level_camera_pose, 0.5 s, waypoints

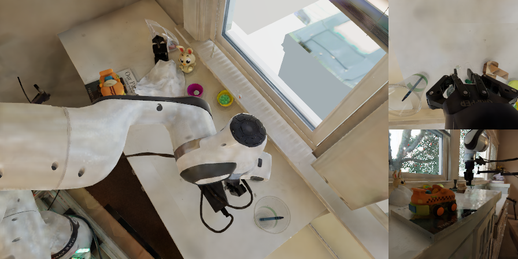R 93 753 216, -2 100 1, -55 -2 84, 38. Camera 811, 1 89 46, 100 -1 0
R523688304498600501445498584038

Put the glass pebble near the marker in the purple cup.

R525699303499600500444500583038
